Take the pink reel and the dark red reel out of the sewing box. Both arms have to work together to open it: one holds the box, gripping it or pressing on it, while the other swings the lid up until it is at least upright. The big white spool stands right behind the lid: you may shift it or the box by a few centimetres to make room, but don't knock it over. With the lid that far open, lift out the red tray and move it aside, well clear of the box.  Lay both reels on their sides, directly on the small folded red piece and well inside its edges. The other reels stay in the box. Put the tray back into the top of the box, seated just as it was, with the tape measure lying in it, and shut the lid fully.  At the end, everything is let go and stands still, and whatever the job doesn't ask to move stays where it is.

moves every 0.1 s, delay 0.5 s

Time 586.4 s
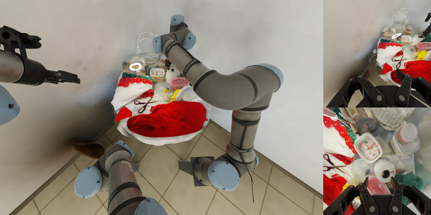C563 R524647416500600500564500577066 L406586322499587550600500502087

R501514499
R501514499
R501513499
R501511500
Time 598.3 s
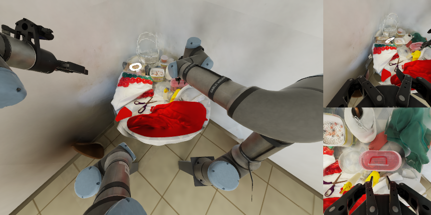C563 R545657384500600500600500504044 L413589345515583554597497478087

L579543565506526494500
L605558569507531493500
L582546549506523494500
L610563551507529493500
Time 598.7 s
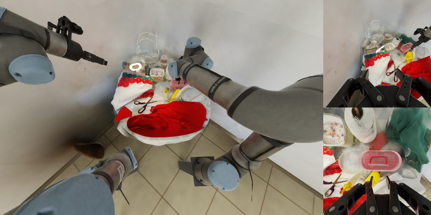C563 R545657384500600500600500504044 L427596368533579552588495453087

L586550536506522494500
L614567535507528492500
L588552524505521494500
L612567519506526492500
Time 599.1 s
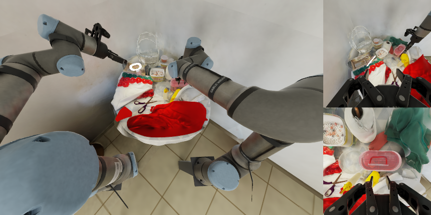C563 R545657384500600500600500504044 L449608386550573546573494432087

L586552511504520494500
L605565505505523493500
L614573496505525492500
L592559494504520493500
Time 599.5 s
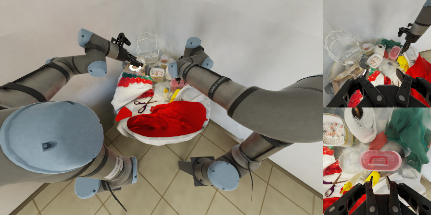C563 R545657384500600500600500504044 L472621397563568538556494417087

L593561488504520493500
L581555484504517494500
L566545485503514495500
L547532488502509496500
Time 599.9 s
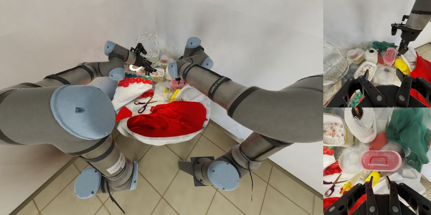C563 R545657384500600500600500504044 L499638400574562526537495407087

L528519493501506498500
L515510496501503499500
L507505498
L504502499
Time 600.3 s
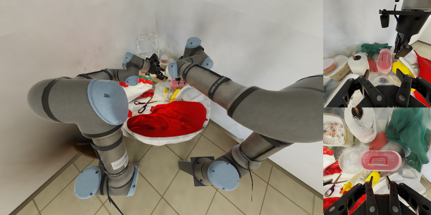C563 R545657384500600500600500504044 L521652397581557515521496402087

L502501500
hold
hold
hold
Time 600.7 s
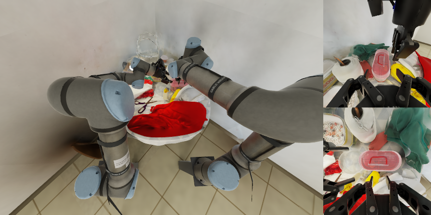C563 R545657384500600500600500504044 L527657395583555512516497401087

hold
L501505500500501499495
L502511500500501498495
L502517500501502498495
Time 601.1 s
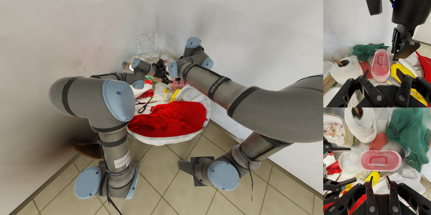C563 R545657384500600500600500504044 L528657395583555512516497401087

L503521500501502497490
L503523500501502497500
L503524499501502497500
L502523499501502497500
L503523499500502498504
L503523499500501499505
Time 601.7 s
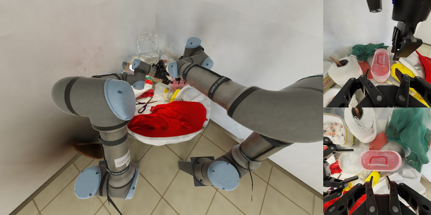C563 R545657384500600500600500504044 L528659395583554511515497401082

L503523500500500499505
L503521500500500500505
L504519500
L503518500
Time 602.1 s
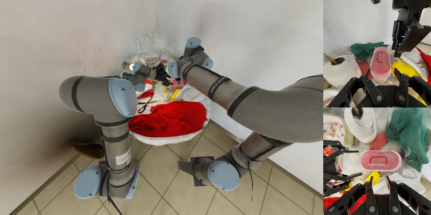C563 R545657384500600500600500504044 L530665395585552510513498401077

L503516500
L503515500
L502512500
L503510500
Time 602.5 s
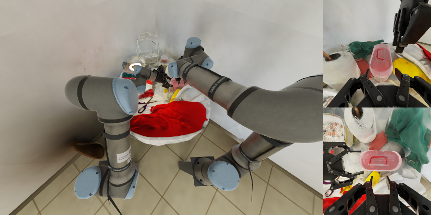C563 R545657384500600500600500504044 L530670395585551510512498401082

L503509500
L504508501
L504507501
L505506501
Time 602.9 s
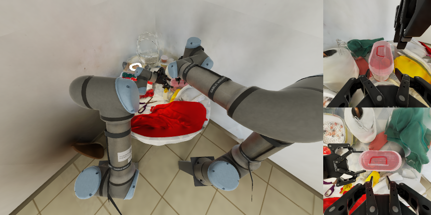C563 R545657384500600500600500504044 L531674395585551510512498401082

L504506501
L504505500
L504505500
L503505500
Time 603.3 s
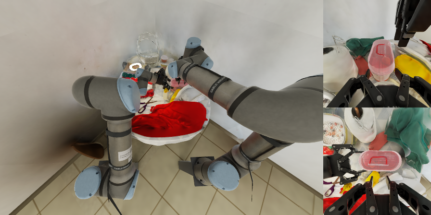C563 R545657384500600500600500504044 L532676395585551510512498401082

L503504500
L503504500
L502504501
L502504501
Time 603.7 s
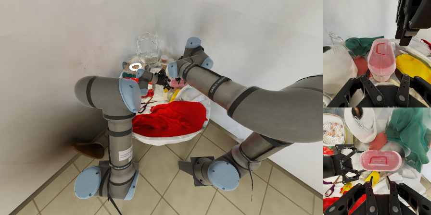C563 R545657384500600500600500504044 L533677395585551510512498401082

L502504501
L502504500
L502504500
L502503500
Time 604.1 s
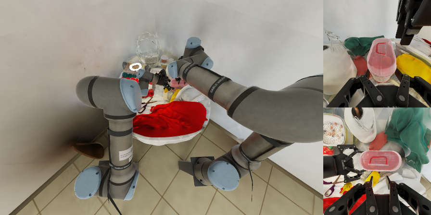C563 R545657384500600500600500504044 L534678395585551510512498401082

L503503500
L502503500
L502502500
L501502500
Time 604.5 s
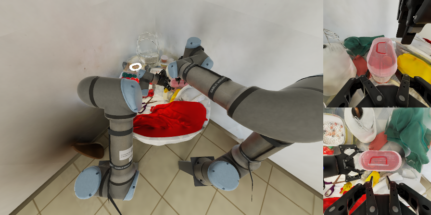C563 R545657384500600500600500504044 L534679396585551510512498401082

L500501500500500500460
L500501500500500500460
L500501500500500500460
hold
